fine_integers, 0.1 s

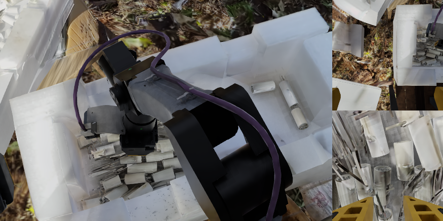R 398 -46 42, 4 13 -99, 96 -29 1, 27. L 279 193 377, 47 -1 -88, 0 -100 2, 93. Camera 67 8 887, 40 -14 -91, -33 -94 0
39781,-4562,4235,-24589,-18252,-1701,2719,27927,19348,37747,30324,142,7549,9300

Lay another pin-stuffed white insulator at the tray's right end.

39687,-4584,4414,-24634,-18208,-1647,2704,27927,19340,37771,30316,145,7562,9300
